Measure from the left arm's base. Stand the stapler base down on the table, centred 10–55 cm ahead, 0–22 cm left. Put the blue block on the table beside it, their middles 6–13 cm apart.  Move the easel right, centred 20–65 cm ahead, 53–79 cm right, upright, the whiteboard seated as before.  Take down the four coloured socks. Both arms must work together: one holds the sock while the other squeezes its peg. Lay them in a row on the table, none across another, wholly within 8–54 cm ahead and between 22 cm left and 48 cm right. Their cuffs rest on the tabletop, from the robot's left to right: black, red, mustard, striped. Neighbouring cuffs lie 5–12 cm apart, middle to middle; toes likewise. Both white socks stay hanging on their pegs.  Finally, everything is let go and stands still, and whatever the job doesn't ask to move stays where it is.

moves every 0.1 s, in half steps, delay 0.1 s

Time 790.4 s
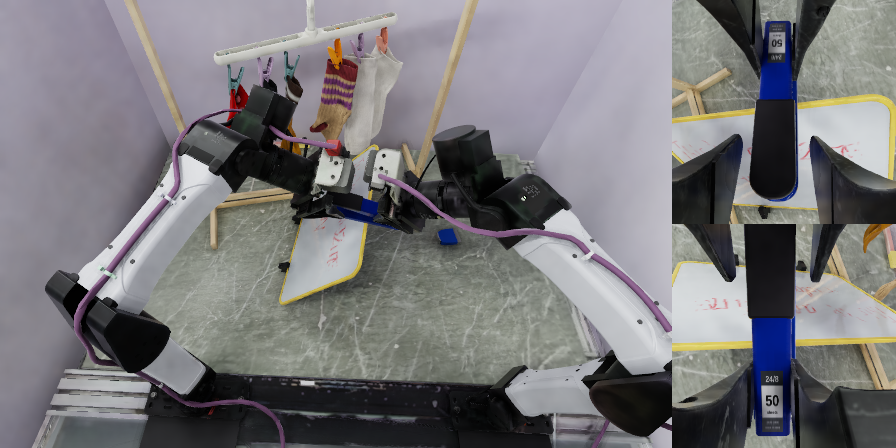C555 R520632350424555535520468593025 L509627349588548498479534408039

L500502502498500500472
L500502502498500500473
L500502502498500500473
hold
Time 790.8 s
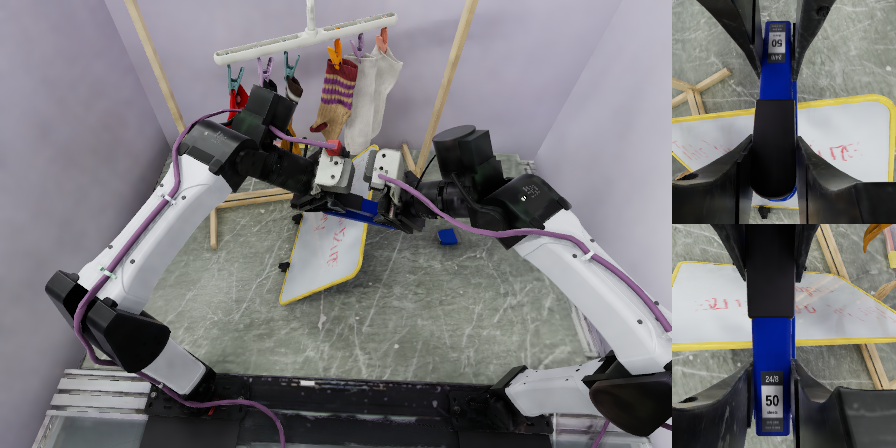C555 R520632350424555535520468593025 L509627349588548498479534408028

hold
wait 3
R500502500500500500540
R500502500500500500540
R500504500500500500540
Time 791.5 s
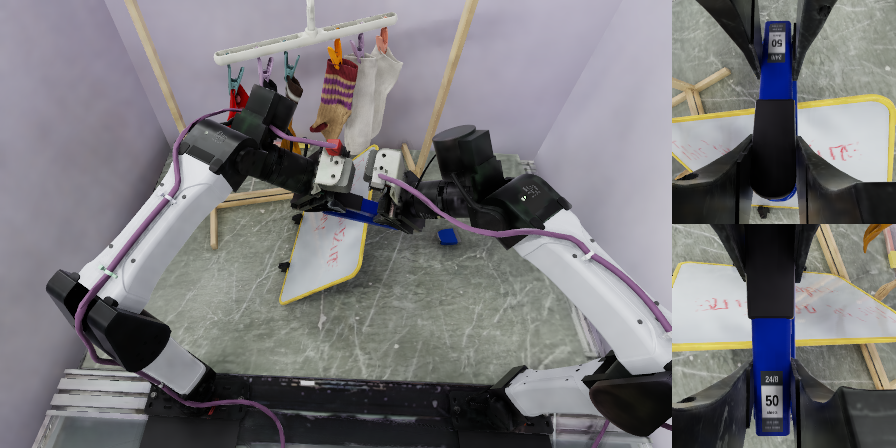C555 R520631350424554536520467592043 L509627350588548497479532408028

R504514498498502496509 L500492498
R506522498496502494505 L500482496508502496490
R506524498494502494500 L500482496508502496490
R506524498494502494500 L500482496508502496490
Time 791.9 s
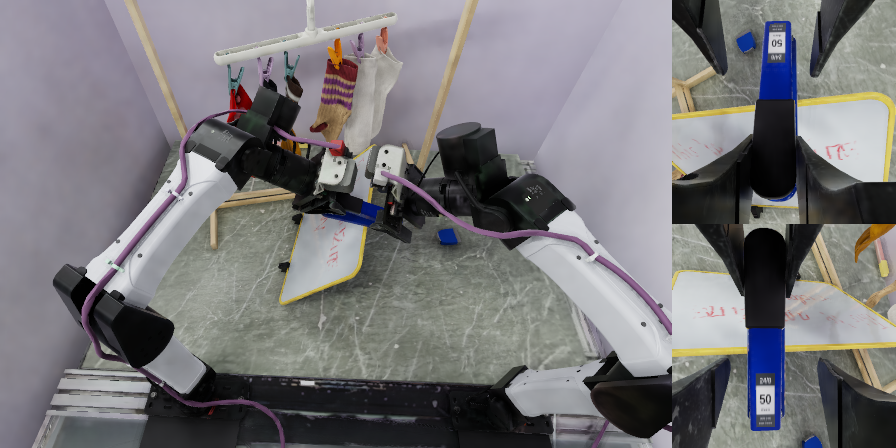C555 R519629350423552536520466592068 L509629350587550496479530407028

R506524498494502494500 L500482496506502496490
R506524498494502494500 L500482496506502496490
R529508490494504494500 L470480502506498496490
R553490481494506496500 L440480506506494494490
R565474476494508498500 L424482509504492494490
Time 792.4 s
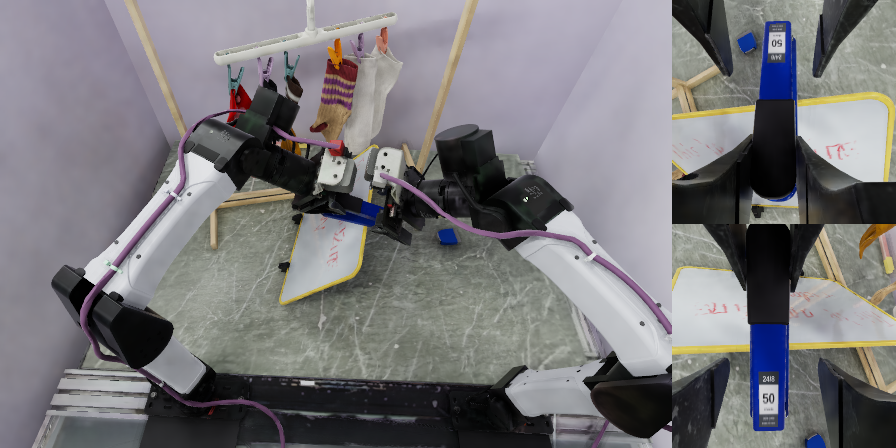C555 R520631349423553536520467592069 L508628350587549497480531407028

R575468477492516502500 L412492505498484494490
R573468480488522507500 L414506497492480494490
R551476485490518509500 L441518489488486495490
R548486493485526511500 L439518492486478493490
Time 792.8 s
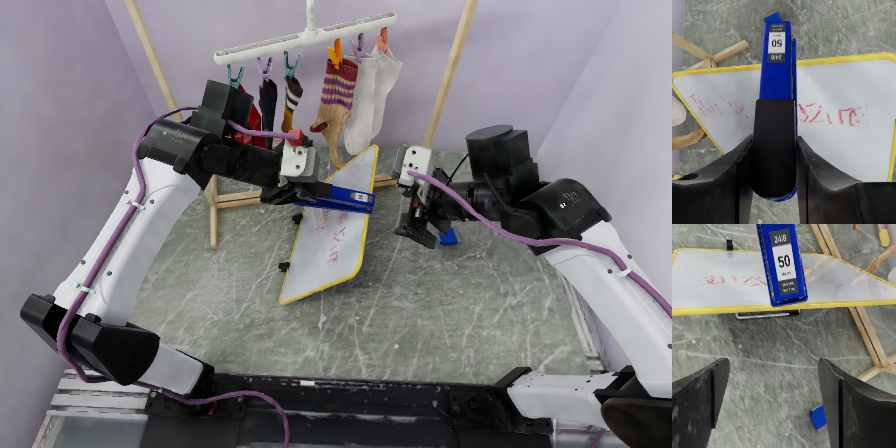C555 R530628347426555540526469591069 L496624353588547509490536407028

R548496497481534515500 L438514494485470489490
R556506505475542518500 L424516501483460487490
R563516508471550518500 L414508509487454485490
R565516512471552518500 L417502515491452485490
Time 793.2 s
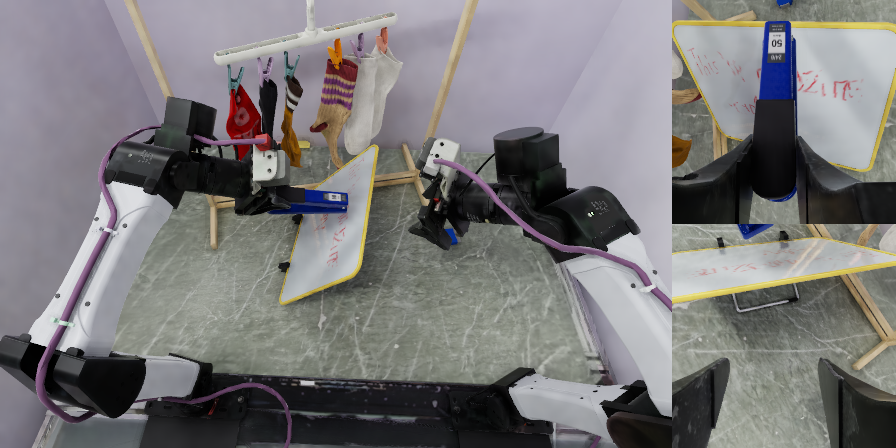C555 R537626346429553547540475588069 L484627352587546521506532405028

R563516514471554518500 L417508519489452485490
R565518516473556518500 L417512521487452485490
R565518514473556518500 L415514523487450485490
R567518514473556518500 L413516523487450485490
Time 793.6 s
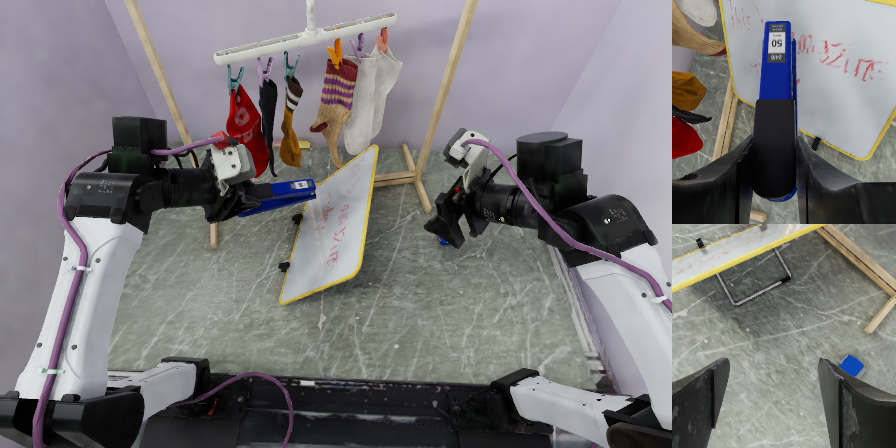C555 R548628348439554558564490576069 L468626353580540544535529411028

R567516514473558518500 L413520521487450487490
R563520516471556516500 L413532521489450487490
R559526515469554516500 L413546521489450487490
R547524511475542514500 L433546520489462491490
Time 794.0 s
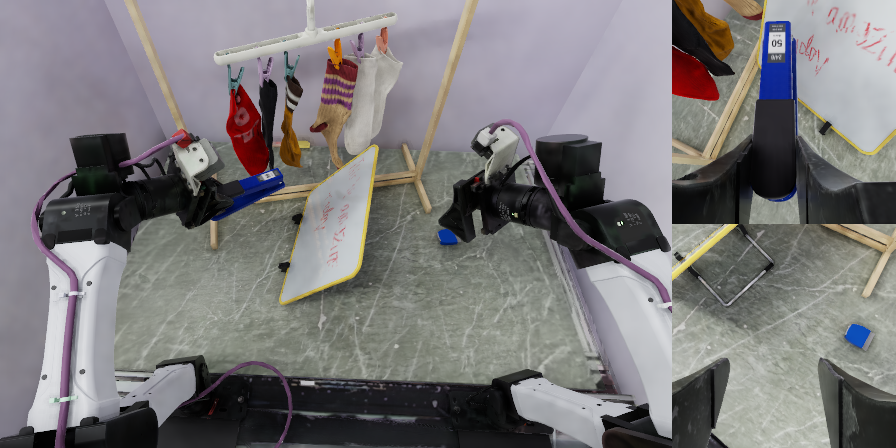C555 R556629350449556566581503559069 L455627354569537561557523421028

R541526516475538512500 L435552520492464492490
R535530518475536512500 L435556522494464492490
R533534520475536510500 L431566518494464492490
R533534524475536510500 L427572516494462492490
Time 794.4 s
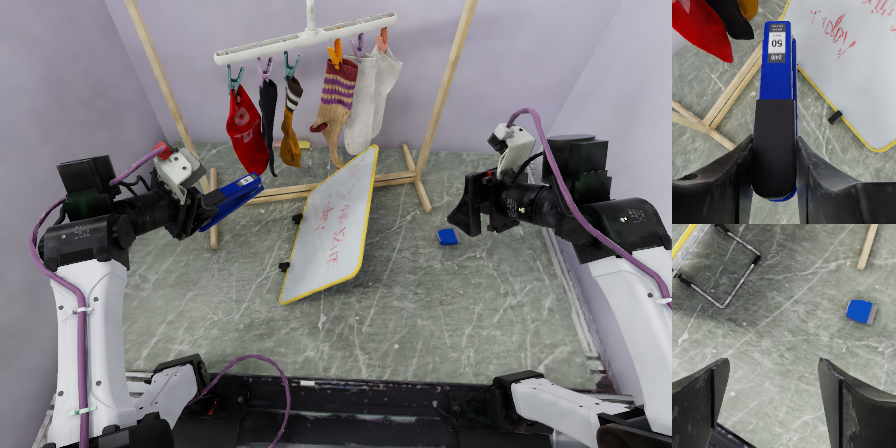C555 R561631351456559568588512546069 L448633354561537570569518430028

R533534524475538510500 L429570518496462494490
R536536526475538512500 L427576518496462494490
R536536526473538512500 L425578517496460494490
R536534526475538512500 L423576517496460494490
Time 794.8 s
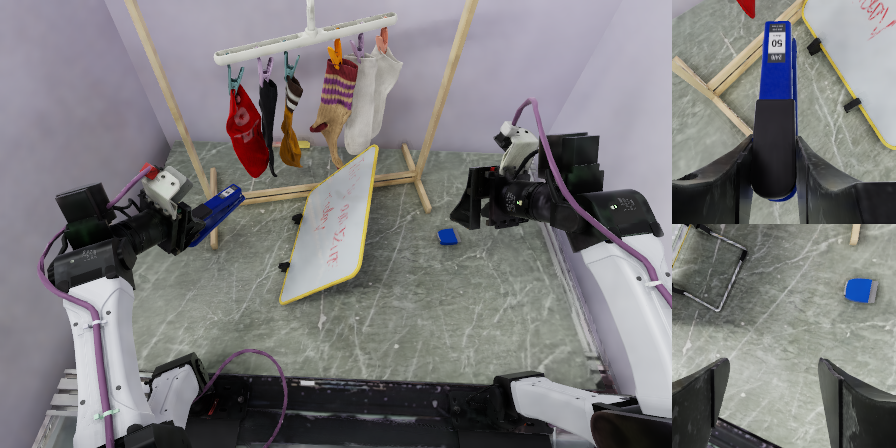C555 R565636354465565567593521529069 L438646353548538579583512445028

R534534526475538510500 L421576515498460494490
R532530526475538510500 L421574515498460494490
R534526526475538510500 L419574513498460496490
R534522528477538509500 L421572513498460496490
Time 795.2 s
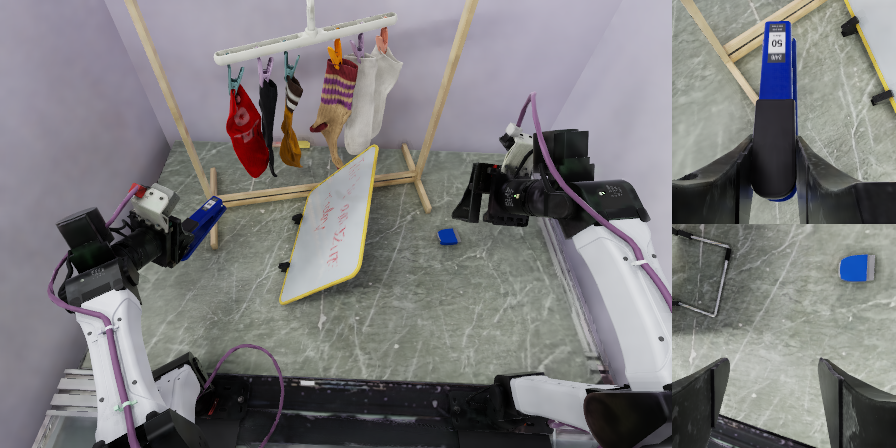C555 R569642357471572563595528512069 L428657353534539585591507460028

R536518528479538511500 L419572513498460496490
R534516526481538511500 L419574511498458496490
R536516526479538509500 L417574511498458496490
R536518528479540509500 L417578511498458496490
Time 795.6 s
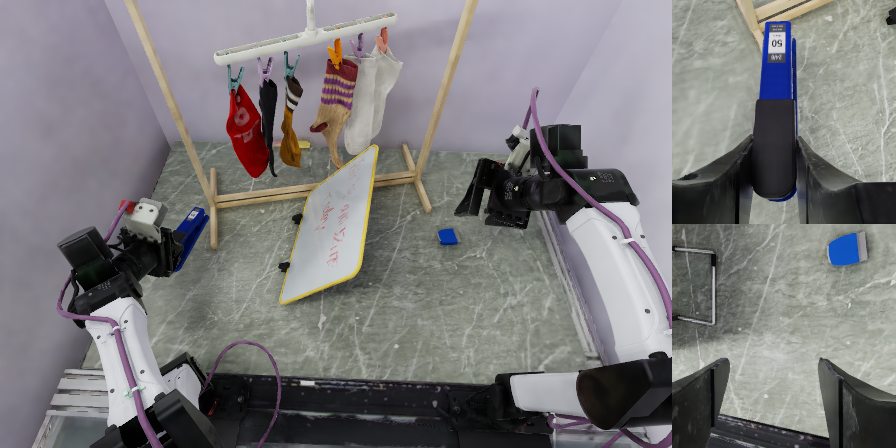C555 R572647360476577559594532496069 L420667353522540589597504474028

R536520530477540509500 L414582509498460496490
R536520526479538509500 L420574509498462496490
R538524526475542510500 L426574508500464498490
R540528530473546512500 L430574508500466500490
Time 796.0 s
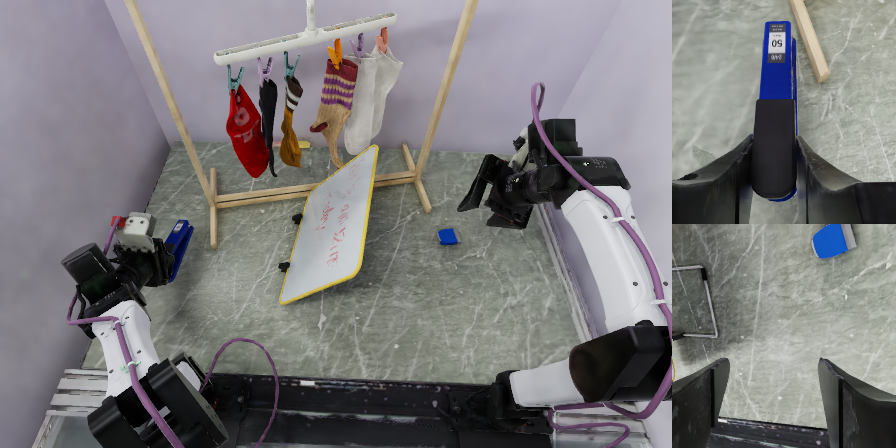C555 R576651364482583553590536476069 L410680353507543590600499492028

R542534534469550512500 L444574507502474502490
R542542534467554512500 L452572507502478502490
R538548532467554510500 L464564506504484504490
R532552530466556508500 L470556508506488506490
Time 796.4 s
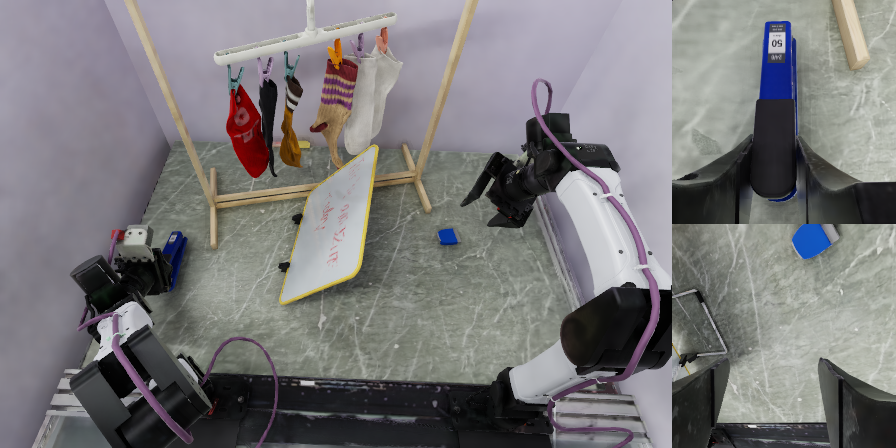C555 R580656368486588545582536456069 L405691353500545589600497501028

R526556533468556504500 L474536508506490508490
R524560535468558502500 L476518507506492508490
R524564537466558500500 L482512501502492504490
R522564535466558500500 L486510499500492502490
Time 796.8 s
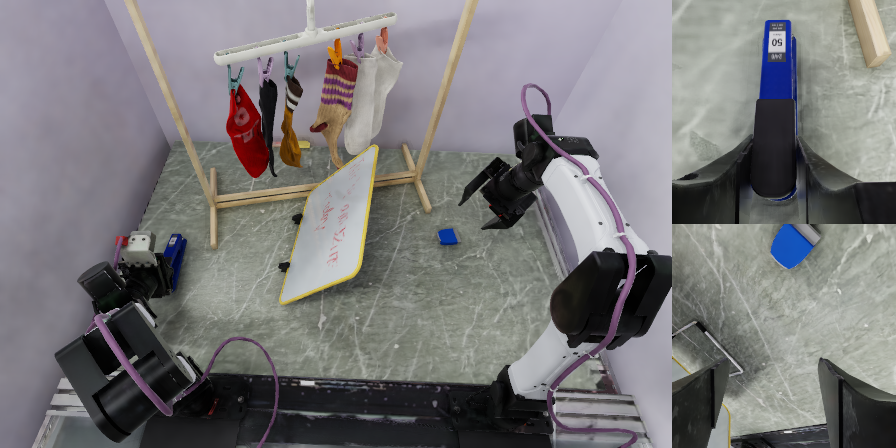C555 R582666374492594532566529431069 L404697354498543590600499503028

R520566535466558500500 L488514497498492500490
R520566531466558498500 L488516495498492500490
R517544517474544498500 L490514495498492500490
R517540515476542497500 L492510494498494500490
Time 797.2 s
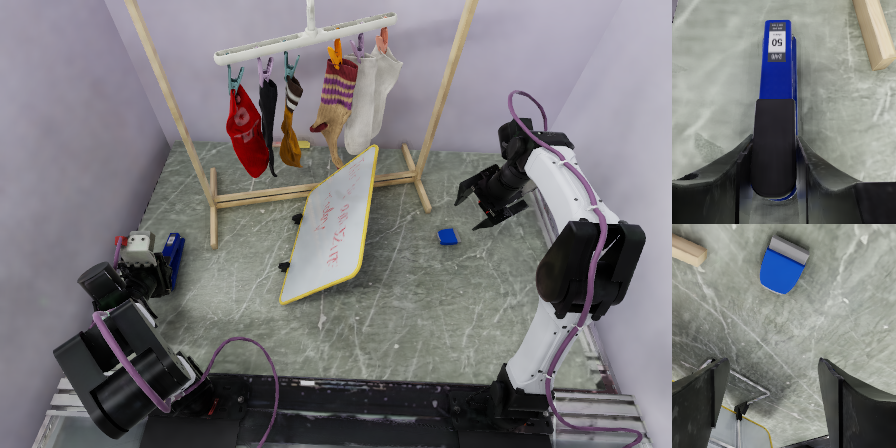C555 R583677380496598519547519414069 L402697355496542591600500504028

R515536511476538497500 L496508496
R515536515476538495500 L500508496
R514532507480528495500 L502508496
R514532497480526495500 L504508496
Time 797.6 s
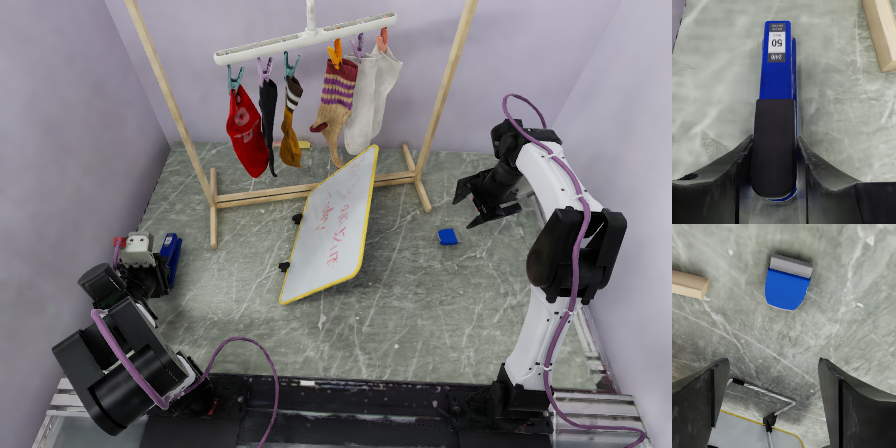C555 R584681384498599513535513407069 L401697355494541591600501506028

R514522493482522495500 L504508496
R514520499482522495500 L504506496
R514524501482520495500 L504506496
R516526497482518495500 L504506496
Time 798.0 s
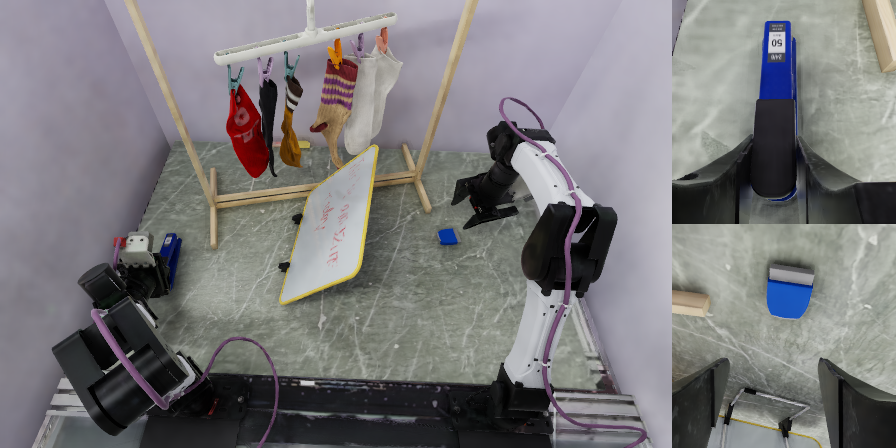C555 R584685386498600508525509404069 L401697355494541591600501506028

R516524493482518495500 L504506496
R516520493482518495500 L504506496
R516516493484516495500 L504506496
R515512491486512495500 L504506496
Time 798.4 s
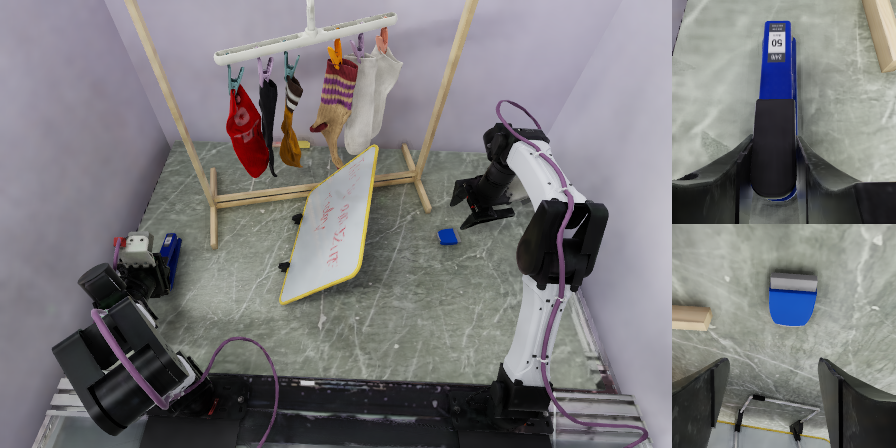C555 R584688387498600505520505402069 L401697355494541591600501506028

R515508485488510495500 L504506496
R517506485488508495500 L504506496
R515504487490506495500 L504506496
R515504487490506495500 L504506496
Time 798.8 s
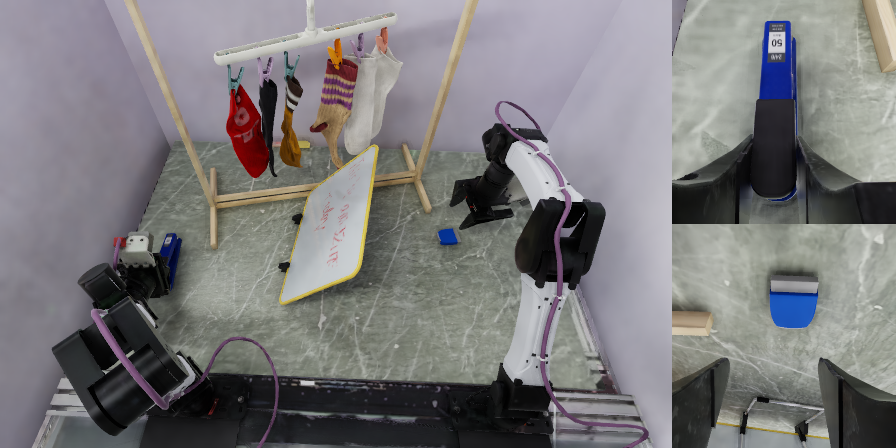C555 R584689388498600503517503402069 L401697355494541591600501506028

R515504489492506494500 L504506496
R513506489492504496500 L504506496
R510504491494502498500 L504506496
R506502498 L504506496
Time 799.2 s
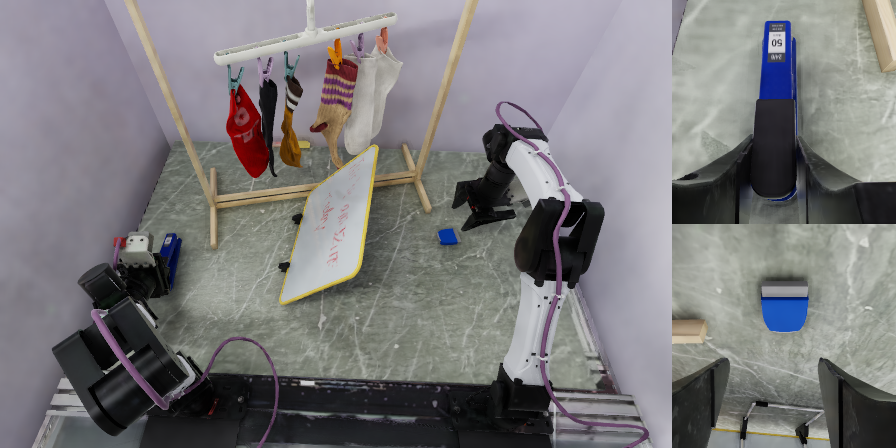C555 R585689386500600499515499401069 L401697354494541591600501506028

L502506498
L502506498
L502506498
L502506498
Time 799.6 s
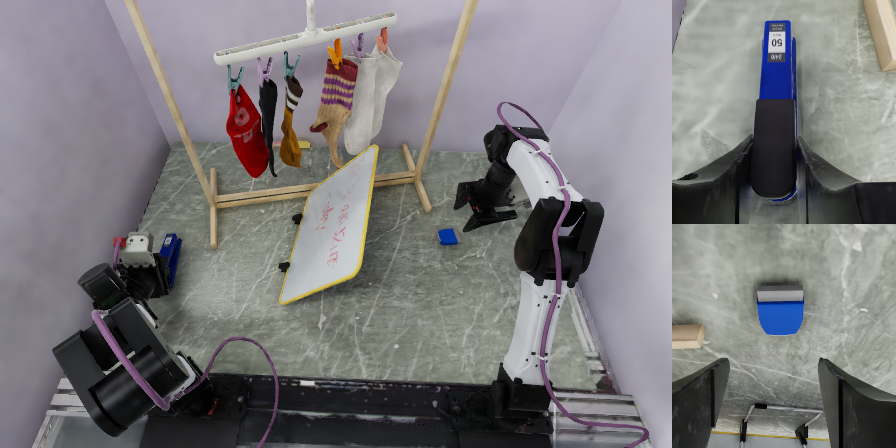C555 R586689386500600498515498401069 L401697354494542591600501506028

L502506498
L502506498
R494530496 L502506498498500498539
R490558495502498500500 L502506498498500498539
R490566493 L502504498498500498536
R488568495 L496492506
R488562509512496499500 L491482511508500506500
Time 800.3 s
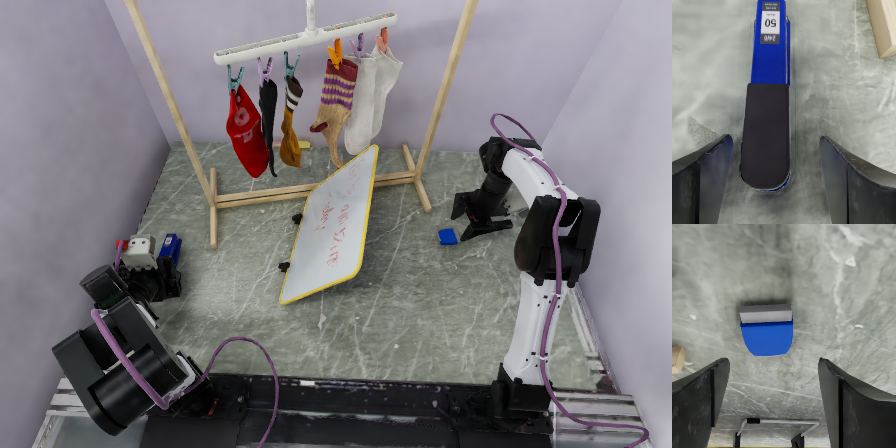C555 R586697383500600494515494401069 L403700353495546589600497507065

R491558511512496499500 L490452503508500508500
R491550511512498499500 L492426494508502508500
R491538515512498499500 L493406490508502508500
R491528513510498499500 L496414496508504506500
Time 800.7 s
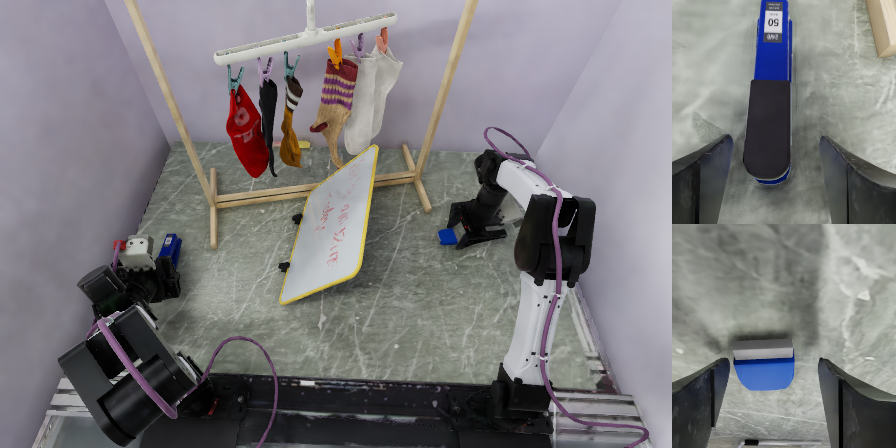C555 R586706383500600495515495401069 L403699352494546589600497508065

R490518507506498500500 L506434496502506500500
R490512505 L512456493498506496500
R490510499 L510454493498506496500
R490510497 L506446498504506502500
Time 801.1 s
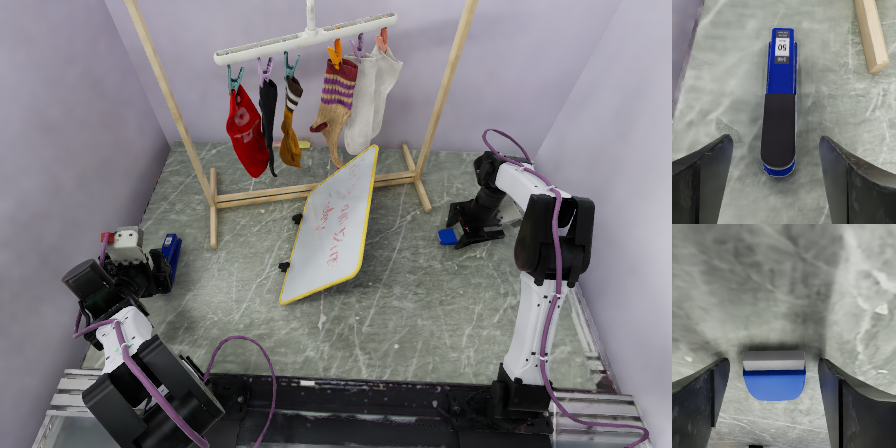C555 R586708385500600499515498401069 L401688350492544590600499509065

R490510497 L504448500504506502500
R490508497 L506454502504506502500
R492508492 L504456504504506502500
R491508490 L502454504506506504500
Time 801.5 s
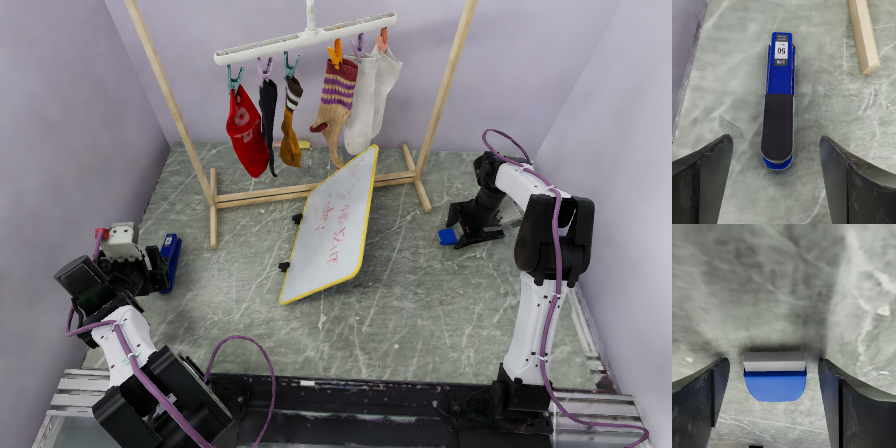C555 R586708385500600499515499401069 L402684349492545589600498510065

R492508492 L502452504506506506500
R492508492 L502452504508506506500
R492508492 L502458506508508506500
R494508492 L502464508508508506500
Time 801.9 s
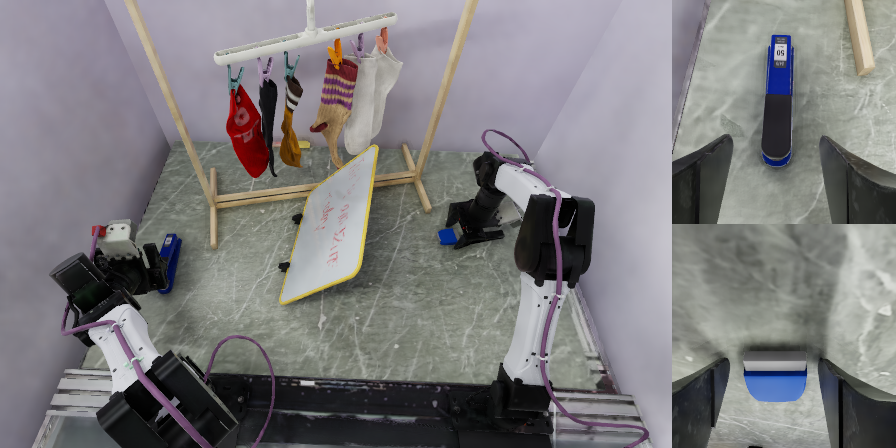C555 R585708385501600500515500401069 L402681349493546589600497510065

R494506492 L500468508506506506500
R496506492 L501468510508506506500
R496506492 L501468510508506506500
R496506492 L501470510508506506500
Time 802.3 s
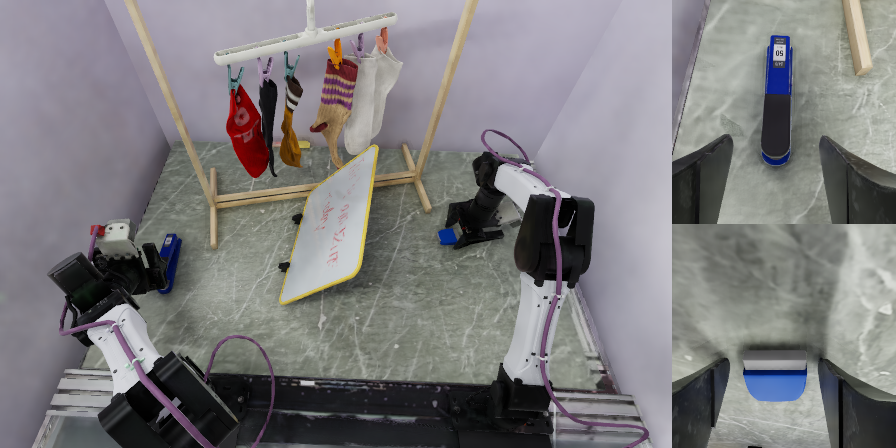C555 R585708385501600500515500401069 L402680349493545589600497509065

R496508494 L500478506506504506500
R496508494 L500488504
R496506494
R496506492
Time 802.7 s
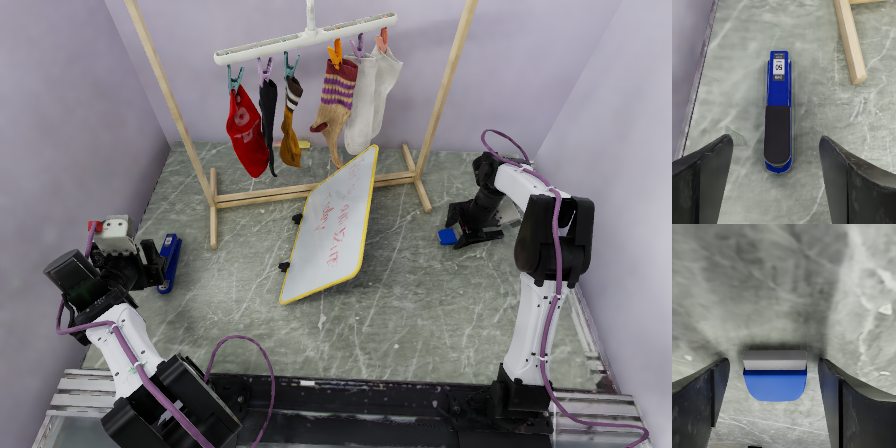C555 R585708385501600500515500401069 L402677350494542591600499507065

R496506492
R496508494
R496506494
R496506494498498500460 L500502500498500500518
R496508492496498500460 L500502500498500500518
R496508494498498500460 L500502500500500500513
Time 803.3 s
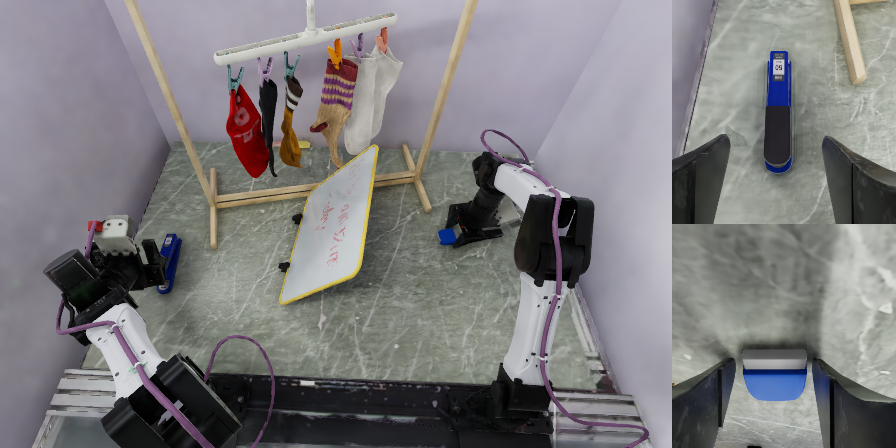C555 R585708385501600500516500401052 L402677350494542591600500507076

R502506496498500500460
R502506496498500500460
R502506494496500500460
R502506494
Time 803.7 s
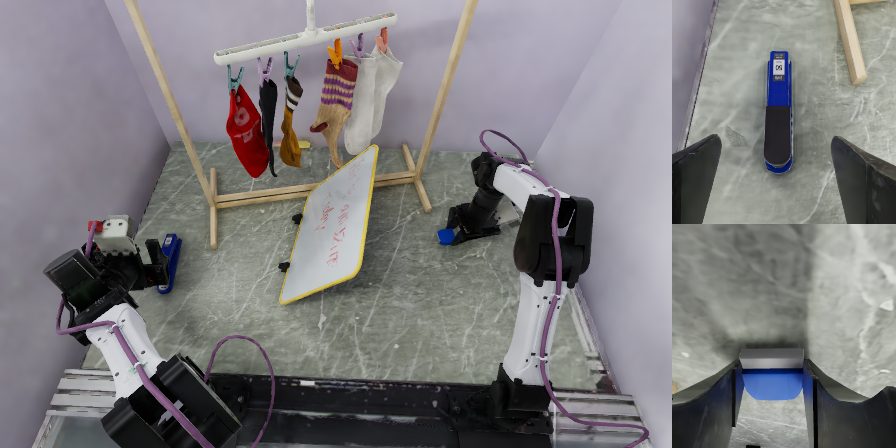C555 R584708385501600500516500401043 L402677350494542591600500507083

R500482494500500500490 L526488502500508500500
R498456492 L554476505500514502500
R498432492504500502490 L576462505500520504500
R498430492 L566464504500516504500
R495404488510502501490 L562468498498512502500
R493382490520502503490 L562478496494510500500
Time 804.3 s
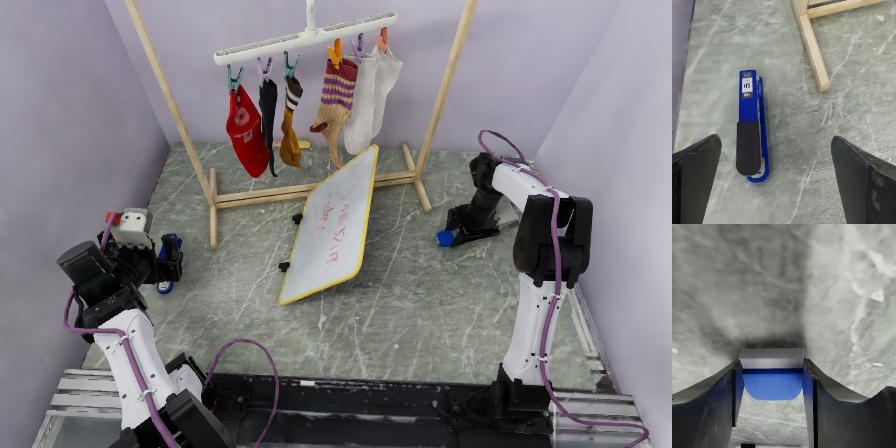C555 R584708383500600497517497401043 L411671351503539592600504495083

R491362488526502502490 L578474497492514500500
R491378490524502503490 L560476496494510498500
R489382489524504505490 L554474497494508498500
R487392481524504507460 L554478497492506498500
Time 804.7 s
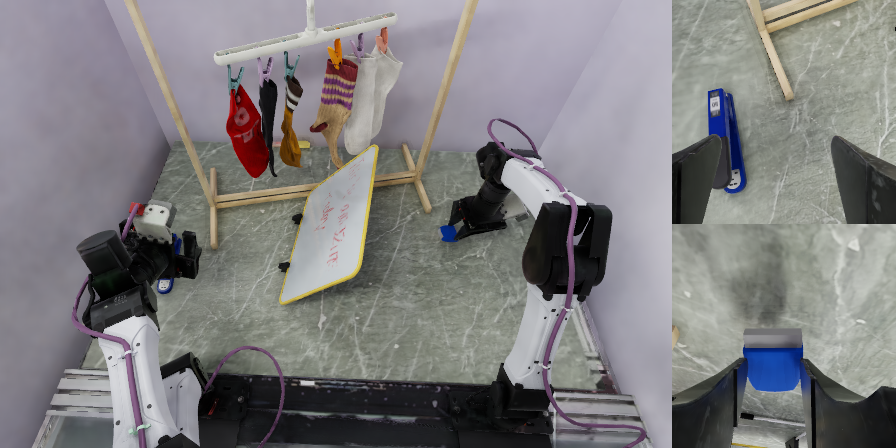C555 R582694381501600506517506402022 L424665352513539591598507483083

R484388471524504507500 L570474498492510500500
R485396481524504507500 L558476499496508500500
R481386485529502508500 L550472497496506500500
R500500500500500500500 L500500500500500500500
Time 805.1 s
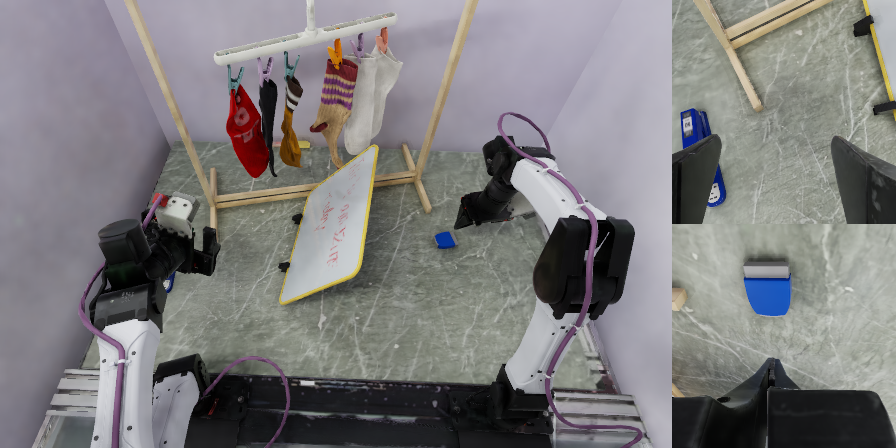C555 R580684377500599514517513402000 L435661353522540589596508472083

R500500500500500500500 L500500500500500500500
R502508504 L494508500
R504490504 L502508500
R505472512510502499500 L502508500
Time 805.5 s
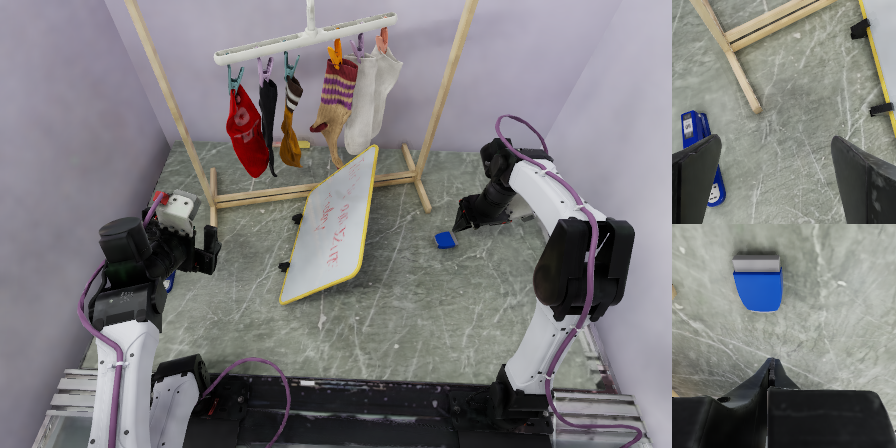C555 R579686375500599510517510402000 L435660353522540589596509472083

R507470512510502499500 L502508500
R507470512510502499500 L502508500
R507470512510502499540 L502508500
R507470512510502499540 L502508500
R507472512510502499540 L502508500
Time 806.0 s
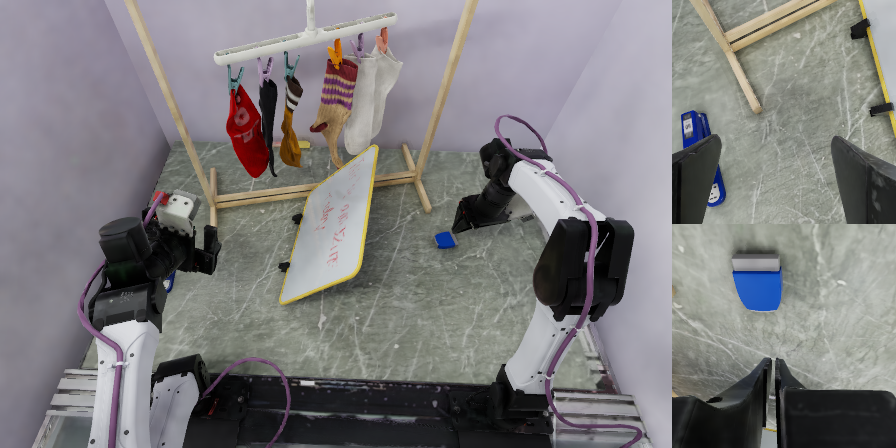C555 R579686375500599510517510402022 L435660353522540589596509472083

R507472512510502499529 L502506500
R505476512508500500525
R503484510506500500515
R502494506 L500496502
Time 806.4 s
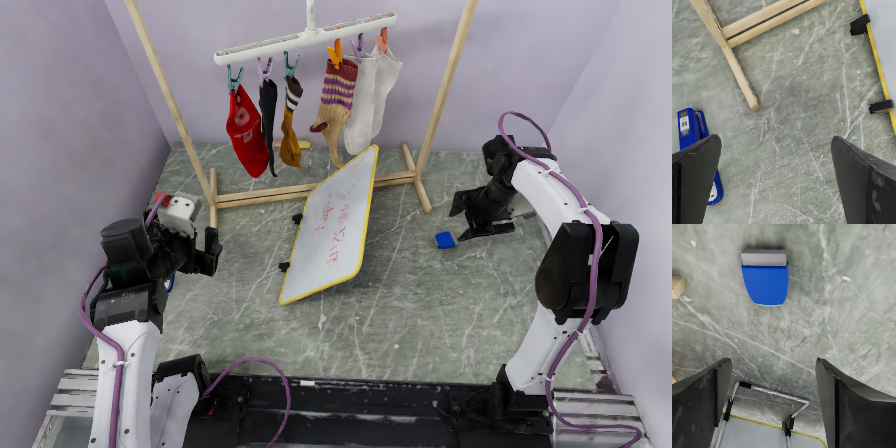C555 R579683376500599513517513402065 L436661352523541588596508472083

hold
R502504498
R502504498
R503530514492496500500
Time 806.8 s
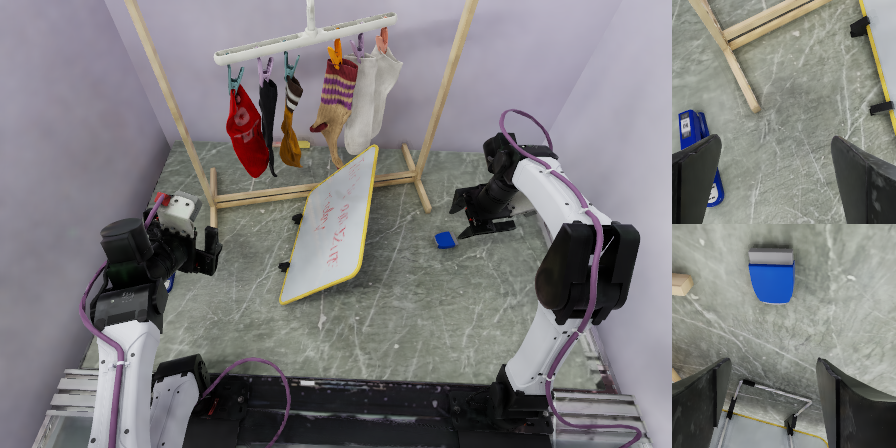C555 R579682377500599515517515403066 L436661353523540589596508472083

R506554530484492499500
R508562534482490499500
R508584530476490499500
R509588512474490500500
R508568508480490499500
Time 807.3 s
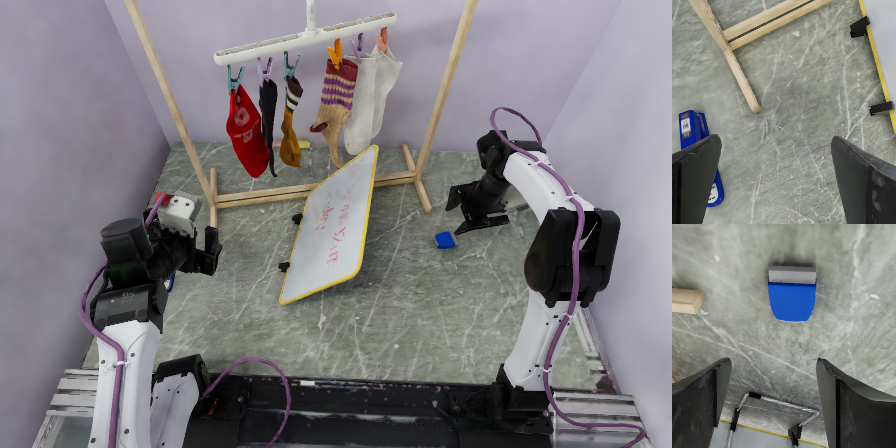C555 R579688383500599511520511403066 L436661353523540589596508472083

R506562504484492499500
R506556496488494499500
R506554496488494499500
R506550496490496499500
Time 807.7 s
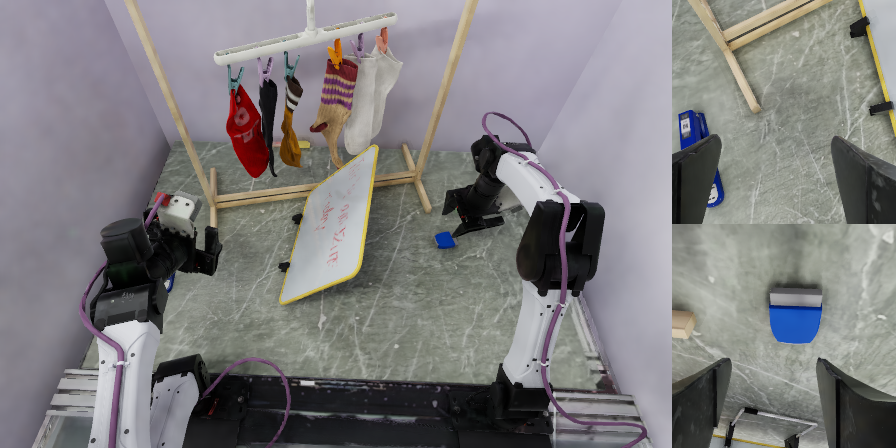C555 R580694385500600507522507403066 L436661353523540589596508472083

R504552494490496501500
R504552494492496500500
R504552494492496500500
R503556490490496501500
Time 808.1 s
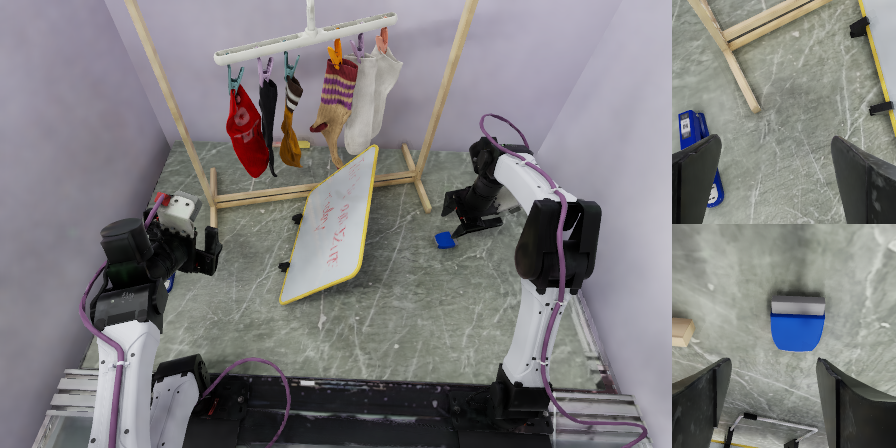C555 R580696386501600507523507403066 L436661353523540589596508472083

R503562486488498501500
R505562482488498501500
R505556480488498501500
R503548482488498501500
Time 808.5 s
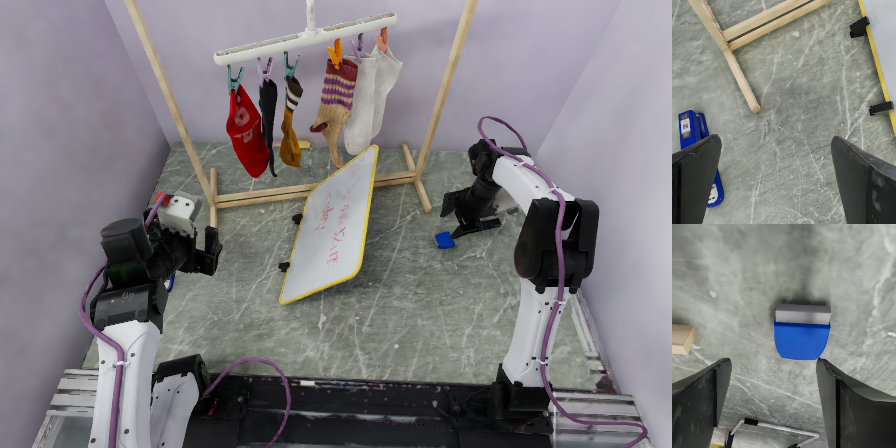C555 R580698387501600507523507403066 L436661353523540589596508472083

R503542484488498501500
R503540484488498501500
R503540484488498501500
R503536484490498501500
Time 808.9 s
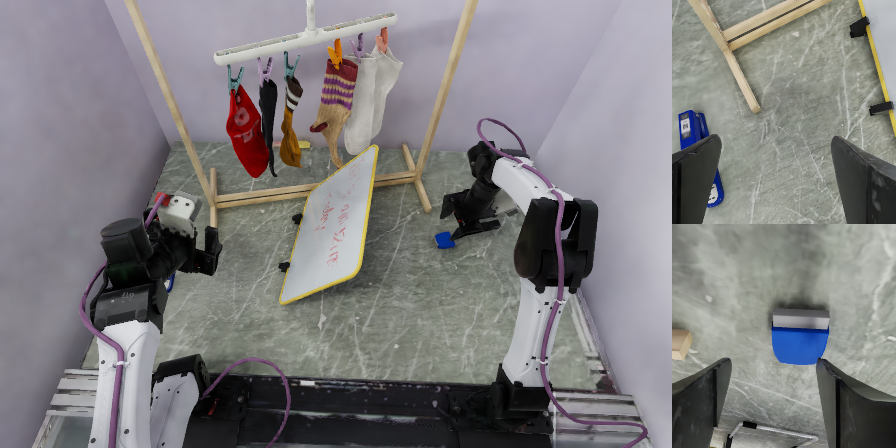C555 R580700386501600506523506403066 L436661353523540589596508472083

R503524488492498500500
R502510492
hold
R498496502
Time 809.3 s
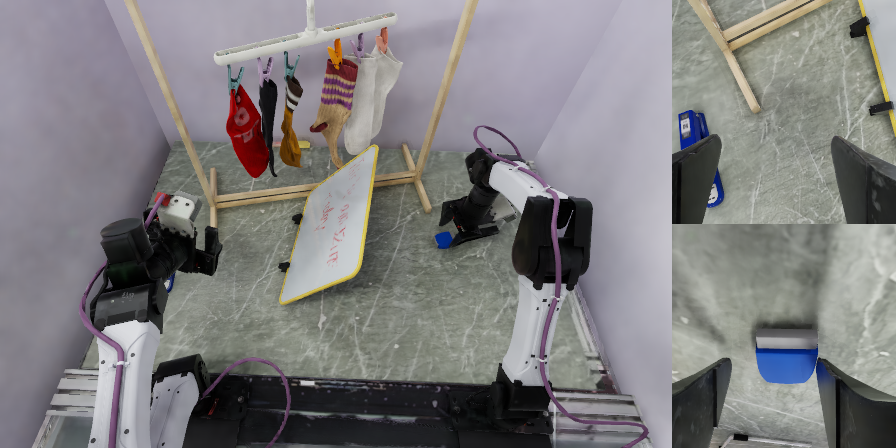C555 R581705384501600502524502403066 L436661353523540589596508472083

R498496502
R498496502
R498496502
R498496502
R498496502
R498496504
R498496504
R498496504
R500472500
R504448498
R504448498
R504452496
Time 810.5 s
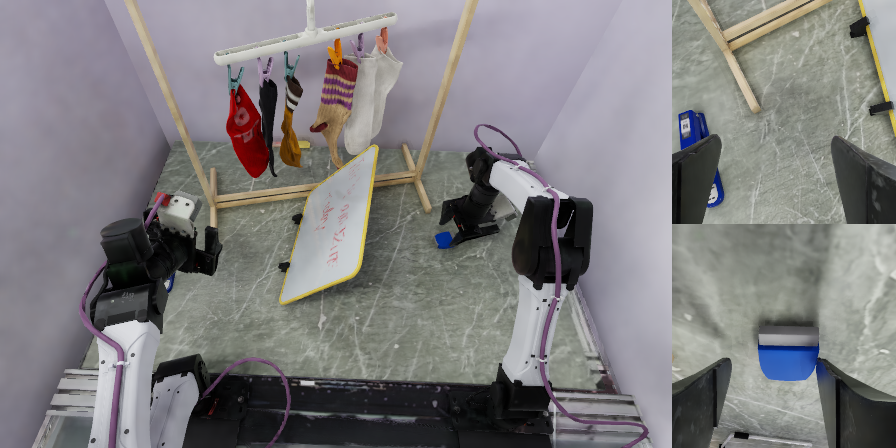C555 R581703385501600502524502403066 L436661353523540589596508472083

R504474492
R502488492
R502492496
R502498496
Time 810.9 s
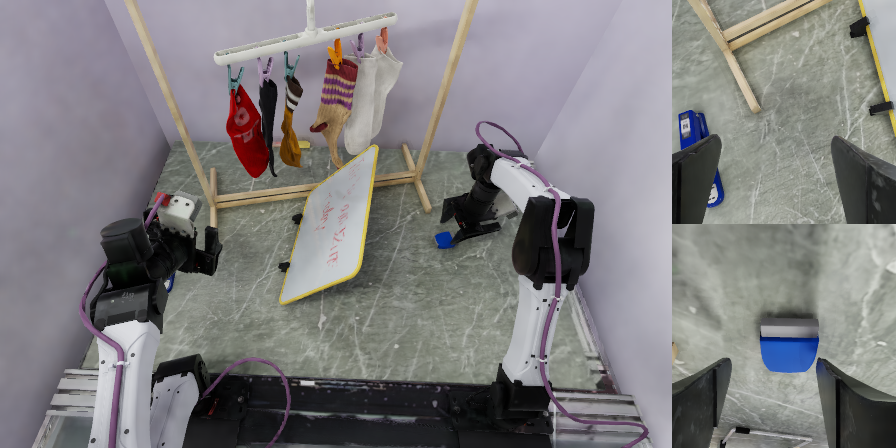C555 R581702385501600502524502403066 L436661353523540589596508472083

R502504496
R502510494
R502514494
R502514494
R502510496
